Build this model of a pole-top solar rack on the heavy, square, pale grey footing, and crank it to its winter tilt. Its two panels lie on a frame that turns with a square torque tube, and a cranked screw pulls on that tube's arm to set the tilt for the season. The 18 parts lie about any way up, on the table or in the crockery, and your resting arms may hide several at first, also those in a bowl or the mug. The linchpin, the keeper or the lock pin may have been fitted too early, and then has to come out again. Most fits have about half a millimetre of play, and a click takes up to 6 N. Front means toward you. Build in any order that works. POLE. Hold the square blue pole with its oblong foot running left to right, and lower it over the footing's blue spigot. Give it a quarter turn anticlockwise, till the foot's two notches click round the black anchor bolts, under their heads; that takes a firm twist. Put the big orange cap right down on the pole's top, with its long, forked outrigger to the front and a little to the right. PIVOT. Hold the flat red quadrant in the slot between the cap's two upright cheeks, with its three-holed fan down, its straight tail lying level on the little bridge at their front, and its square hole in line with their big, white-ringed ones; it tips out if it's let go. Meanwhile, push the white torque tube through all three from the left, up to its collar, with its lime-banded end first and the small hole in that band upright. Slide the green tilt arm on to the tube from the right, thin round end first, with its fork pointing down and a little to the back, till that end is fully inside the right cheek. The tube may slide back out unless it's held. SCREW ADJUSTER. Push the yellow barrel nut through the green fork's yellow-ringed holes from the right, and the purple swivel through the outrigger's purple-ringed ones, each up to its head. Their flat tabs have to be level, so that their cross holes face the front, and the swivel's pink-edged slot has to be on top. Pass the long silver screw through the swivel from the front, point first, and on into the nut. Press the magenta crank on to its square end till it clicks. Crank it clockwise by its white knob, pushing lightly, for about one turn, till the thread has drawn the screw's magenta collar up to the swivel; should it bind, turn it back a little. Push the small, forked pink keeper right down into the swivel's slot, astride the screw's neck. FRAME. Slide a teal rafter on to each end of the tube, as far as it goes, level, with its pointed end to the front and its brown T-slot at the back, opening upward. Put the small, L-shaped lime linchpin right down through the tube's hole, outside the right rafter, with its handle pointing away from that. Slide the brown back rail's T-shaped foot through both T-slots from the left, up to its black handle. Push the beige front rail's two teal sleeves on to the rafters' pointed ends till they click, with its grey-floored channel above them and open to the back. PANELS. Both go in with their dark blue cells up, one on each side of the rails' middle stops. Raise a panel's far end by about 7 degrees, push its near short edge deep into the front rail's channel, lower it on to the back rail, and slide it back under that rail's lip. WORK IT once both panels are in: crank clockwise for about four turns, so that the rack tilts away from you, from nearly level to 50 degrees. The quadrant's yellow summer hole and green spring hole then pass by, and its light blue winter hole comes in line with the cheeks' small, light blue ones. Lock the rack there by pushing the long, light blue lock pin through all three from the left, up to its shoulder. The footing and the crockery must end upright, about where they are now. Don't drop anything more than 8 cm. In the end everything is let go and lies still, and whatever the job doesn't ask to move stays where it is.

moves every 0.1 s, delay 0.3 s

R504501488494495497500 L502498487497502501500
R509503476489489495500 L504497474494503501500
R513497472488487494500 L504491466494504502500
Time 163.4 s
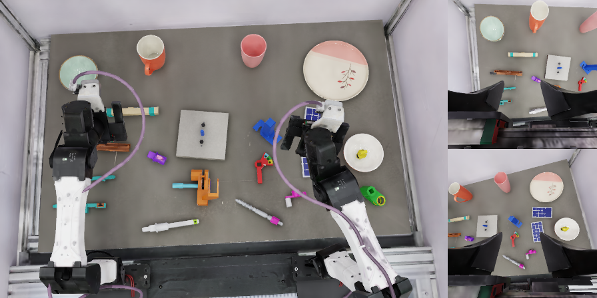C575 R550794342498555583599515493087 L421796344500572570600495506087

R516485472490487495500 L504483462496505502500
R515476474494488496500 L505475463499505503500
R514475474495488496500 L506472465500506502500
R514478474494488496500 L506471467500506502500
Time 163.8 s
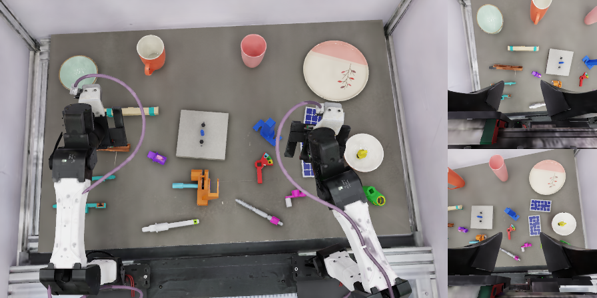C575 R554796336495565575600509499087 L422797337500577564600496505087

R514479474493488496500 L505473467500506502500
R514480475493488496500 L505475466499506502500
R513482476493488496500 L506476465499506502500
R512485477493488496500 L505476465500506502500
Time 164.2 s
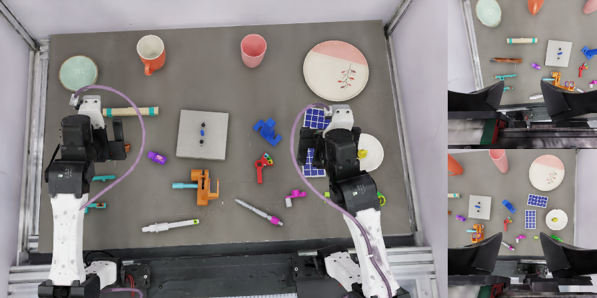C575 R559790330491570571600507507087 L423791328501578562600497502087

R512486477493488496500 L505477465500506502500
R507489483495490497500 L503482474500505502500
R506490484495490497500 L503482476500504502500
R505491485496491498500 L503484479500504502500
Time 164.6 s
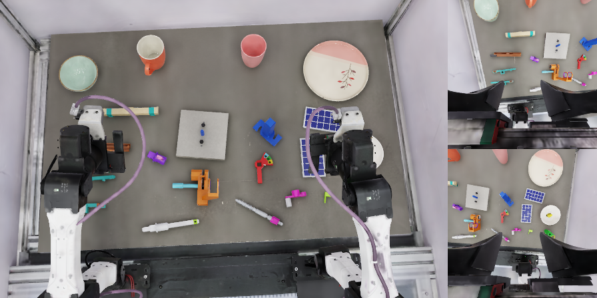C575 R563786325489574567599504513087 L425787320502579561600498499087

R506489487496492498500 L503485479500504502500
R504490489498494499500 L501486483501503502500
R506484494500496499500 L502480484503504502500
R511480498502498499500 L504474485506504501500
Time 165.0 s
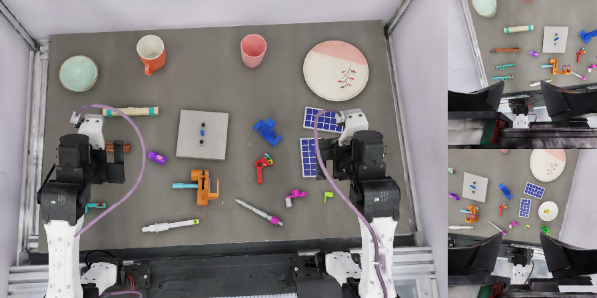C575 R567783321486578561598502519087 L426783314504581559600499495087

R510481500503499499500 L504476489506504501500
R505487500503498499500 L503483492505503501500
R499494497501497500500 L501491494503502501500
R498495498501497500500 L500493496
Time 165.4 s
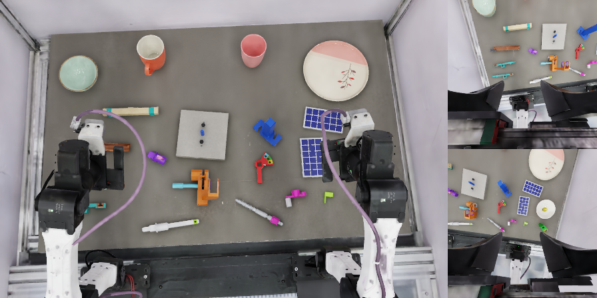C575 R570780320487578561598501520087 L427779310504580560600500493087

R498494499 L500493497502502500500
R498494499 L500493497502502500500
R498494500 L500493498503501500500
R499496500 L500494499
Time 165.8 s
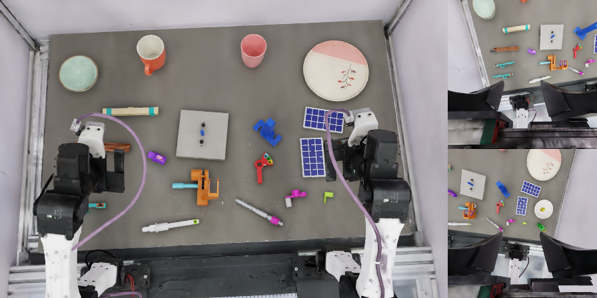C575 R570779320487578561598500520087 L427778309505579561600500492087

R499498500 L500496499
L500498501
hold
L500501502
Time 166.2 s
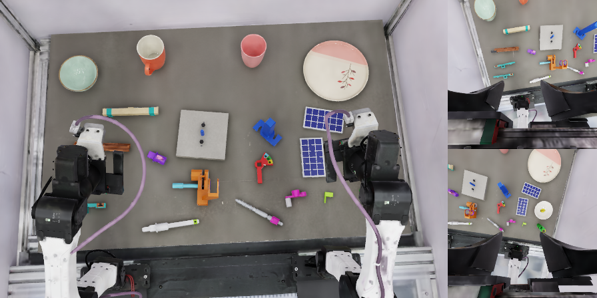C575 R570777320486577562598500522087 L427776308505578562600500491087

L500501502
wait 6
R499503509503508500500
R497506518506516500500
R493512521506519500500
R491516521506519501500
R491516521506520501492
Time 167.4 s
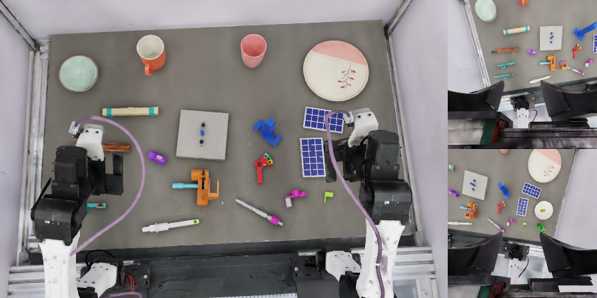C575 R570778320487577562598500520087 L427776308505578563600500491087

R491517520506520501492
R489517520507519501486
R489518519507519501491
R489519519507520501486
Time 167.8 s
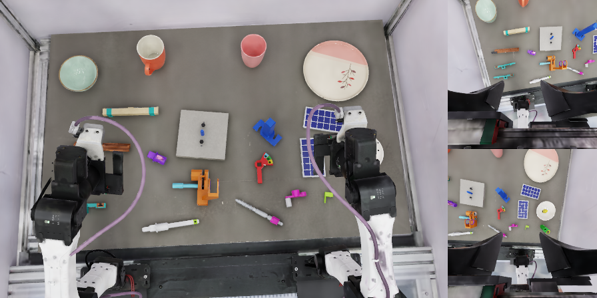C575 R564784325495576564600500508080 L427776308505577563600500491087

R488518519507520501491
R488520520507520501486
R487523521506520501492
R487526521505520501487
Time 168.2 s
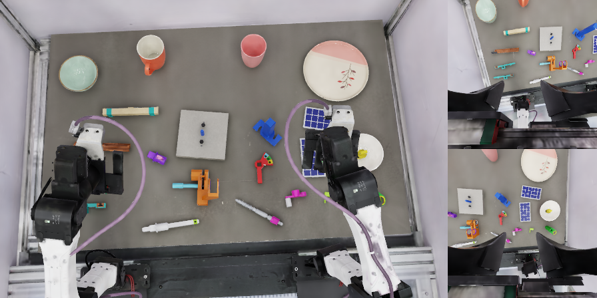C575 R559790328503575566600500496064 L427776309505577563600500491087

R487526520505520500491
R487525519505520500494
R488525518505519500500
R488525517505519500500
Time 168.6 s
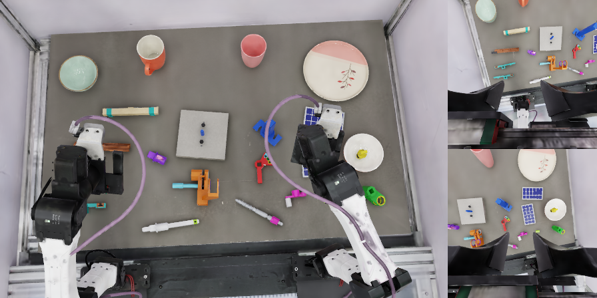C575 R553797332511574566599501483049 L427776309505578563600500491087

R489526516505519499500
R489526515505519499500
R489527515505519498500
R490527514505519498500
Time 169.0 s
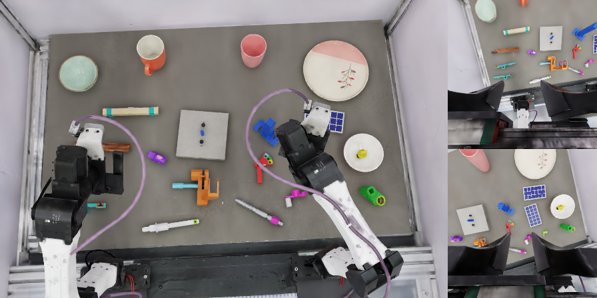C575 R547804336519574565596501470048 L427776309505578563600500491087

R490527513505519497500
R490525513505518497500
R490522514506518498500
R490517515507517498500
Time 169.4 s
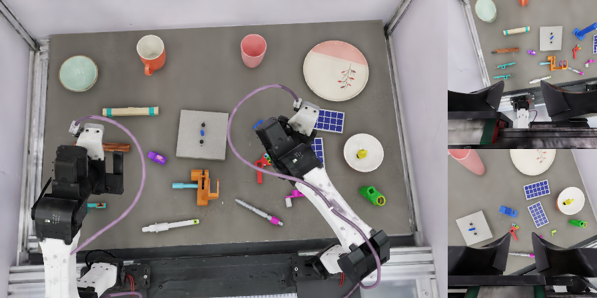C575 R541813340528574562591501458048 L427776309505578563600500491087

R490514515507517498500
R490514514507516497500
R490516513506516496500
R490518513505513495500
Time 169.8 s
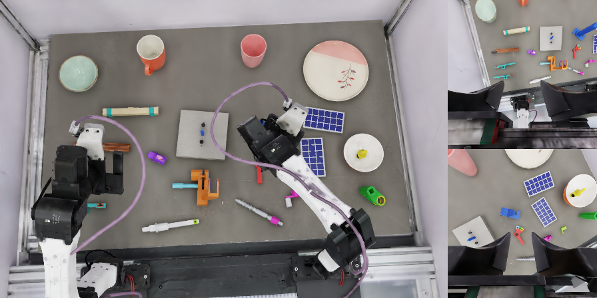C575 R536821343535573558585500448048 L427776309505578563600500491087

R489519514504511495500
R488519515504507496500
R488518516504505496500
R494511512504503496500
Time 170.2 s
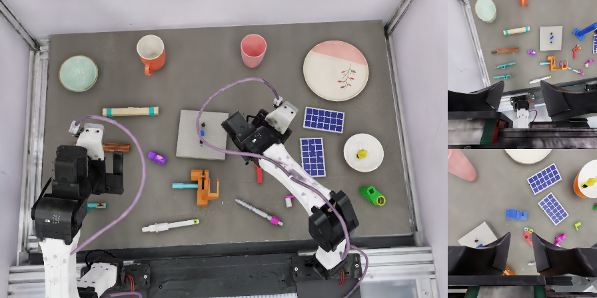C575 R528829348542572555578502438048 L427776309505578563600500491087

R497509514505502496500
R501507515506501496500
R503508516506501496500
R505507515505501496500
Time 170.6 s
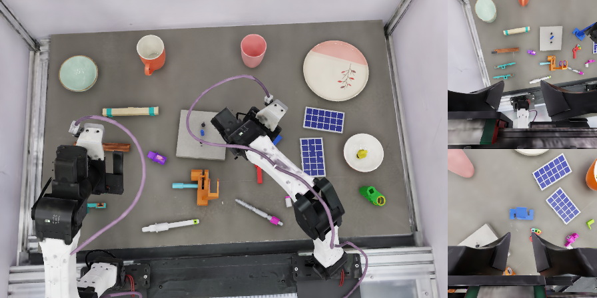C575 R524835351543573553577501436048 L427776309505578563600500491087

R510507511504501495500
R513506507502501494500
R517507505501502493500
R520509502500502492500
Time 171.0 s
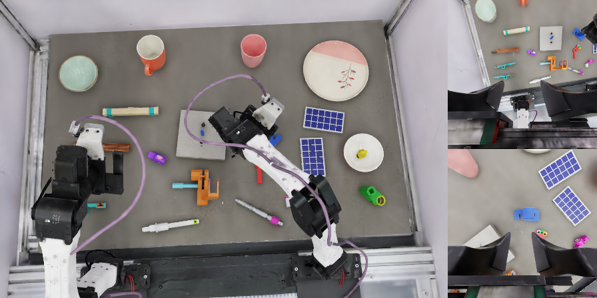C575 R521838355541572555577505436048 L427776309505578563600500491087

R521511501499502491500
R521512499498502491500
R519511499499502491500
R517509498499501492500
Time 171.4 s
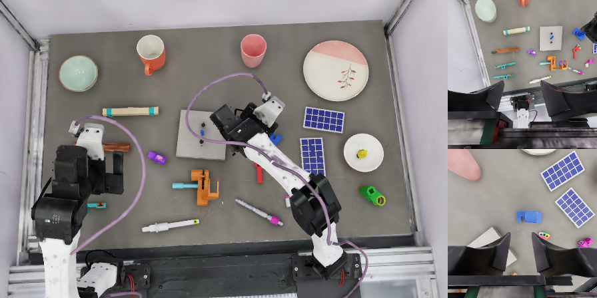C575 R522839356541572556576506436048 L427776309505578563600500491087

R516508497499501492500
R515507497499501492500
R515506497499501492500
R515506497499501492500
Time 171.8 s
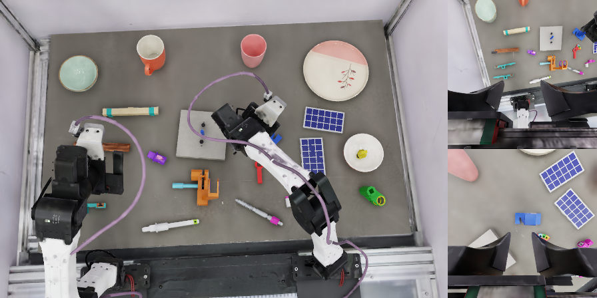C575 R523840357542572555576505435048 L427776309505578563600500491087

R514505497500501493500
R511504498500501494500
R506501499500501497500
R502498501
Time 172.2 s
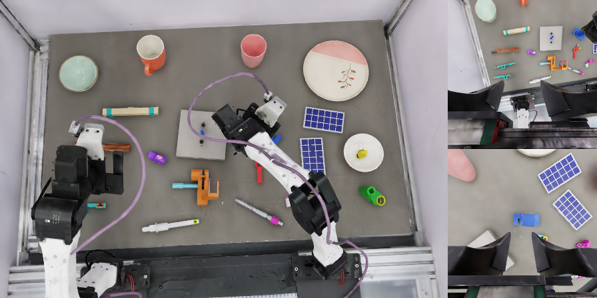C575 R525841357545571555576502435048 L427776309505578563600500491087

hold
hold
hold
R499499500
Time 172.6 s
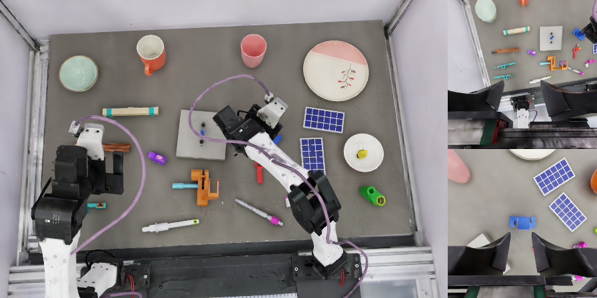C575 R528842356548569554576499434048 L427776309505578563600500491087

R499499499
R498498500
R498498500
R498498500
R498498501
R497498501
R497498502
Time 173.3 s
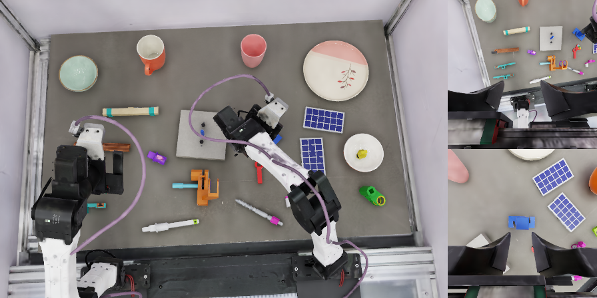C575 R528842356548569554575498434048 L427776309505578563600500491087

R498499501
hold
hold
R500504503501499501500
R502508506
